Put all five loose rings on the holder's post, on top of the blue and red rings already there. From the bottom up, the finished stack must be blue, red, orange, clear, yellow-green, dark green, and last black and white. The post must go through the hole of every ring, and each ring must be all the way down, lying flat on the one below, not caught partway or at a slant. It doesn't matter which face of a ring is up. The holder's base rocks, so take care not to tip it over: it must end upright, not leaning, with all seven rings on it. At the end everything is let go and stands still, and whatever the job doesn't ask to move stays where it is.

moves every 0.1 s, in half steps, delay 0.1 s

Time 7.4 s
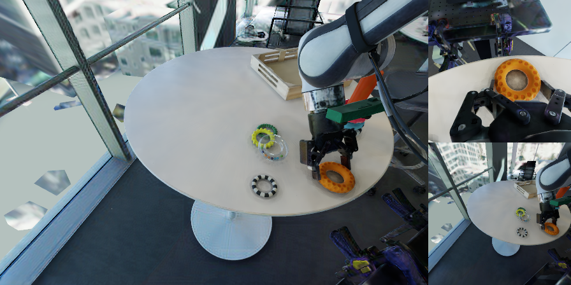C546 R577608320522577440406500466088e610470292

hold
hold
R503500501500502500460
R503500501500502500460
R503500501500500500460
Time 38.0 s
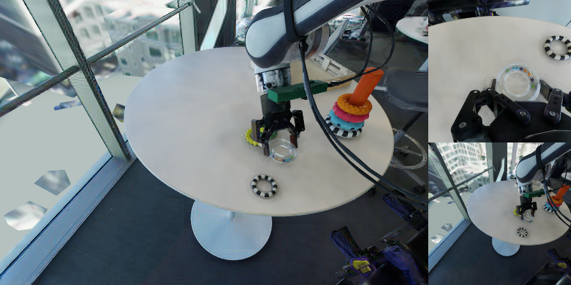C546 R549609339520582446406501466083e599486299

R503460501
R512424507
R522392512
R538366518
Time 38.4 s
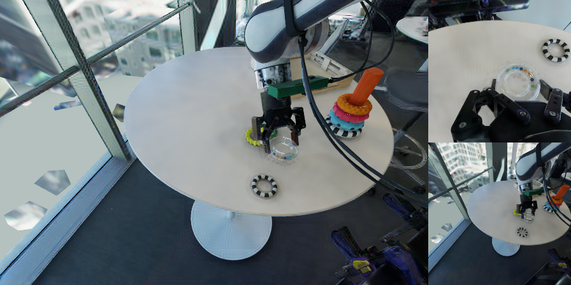C546 R549605340521581445406501466083e600485299

R553352523
R569354527
R581360529
R593374533503494501490
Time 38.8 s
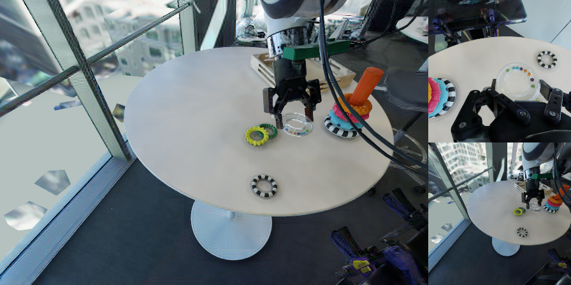C546 R555585344519580444405501468083e605477296

R599384536504494500490
R604394540504494500490
R606398543504492500490
R613406546503492501490
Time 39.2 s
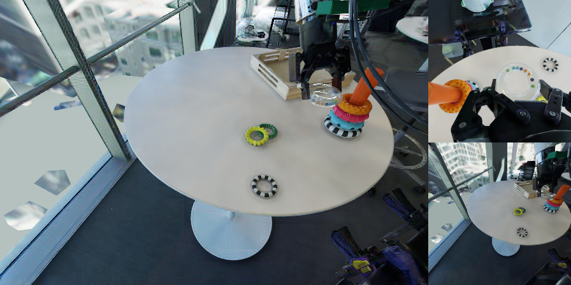C546 R568568350519581444405501469083e612470293

R615414550503492501490
R611434547502494499490
R605450544502494499490
R593464540502492499490
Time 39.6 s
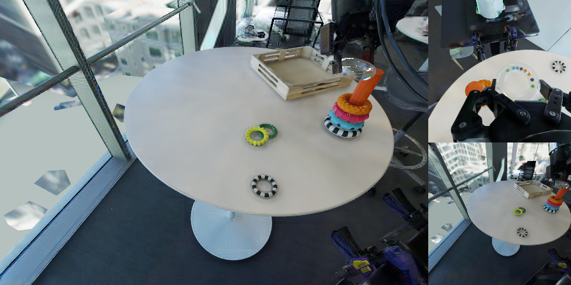C546 R583556358519581444405501469083e617467293

R565478527502492499490
R556490524503492498490
R550498522503492498490
R550502522503492498490
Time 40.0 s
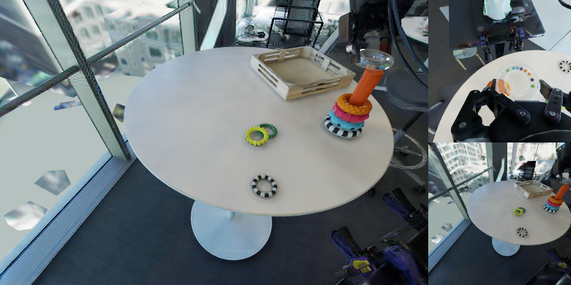C546 R593554362519581444405501470083e620467294

R547506522502492499490
R543508522502492499490
R535506518502492499490
R528510518503492501490
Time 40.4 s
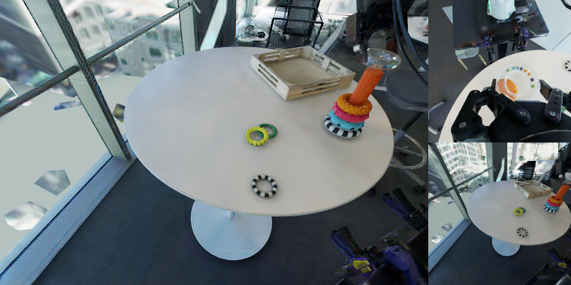C546 R598554364519580444405501469083e621467295

R522512516504492500490
R520516516504492500490
R521518518504492500490
R521520518504492500490
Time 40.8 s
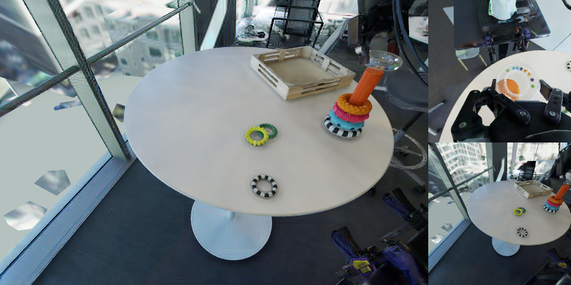C546 R600555364519580443405501469083e622468296

R519516519507492500490
R516512518507494500490
R515508516507494500490
R514506515507494500490
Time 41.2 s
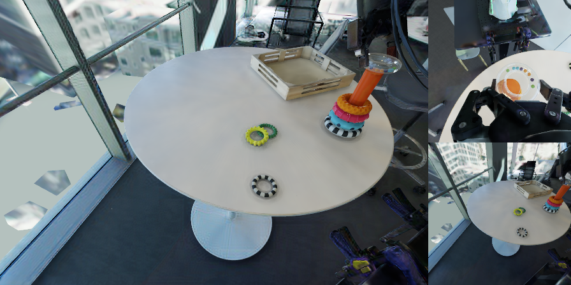C546 R600557365520579442405501469083e621469296

R513506516507492500490
R513506516507492500490
R509506511506494501490
R508504505
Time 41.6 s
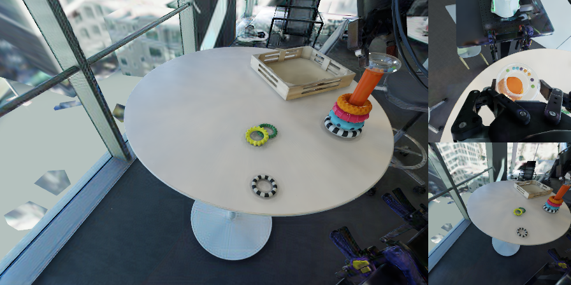C546 R601557366521581444406502467083e621469296

R504502500
R502500496
R501498494
R498498494
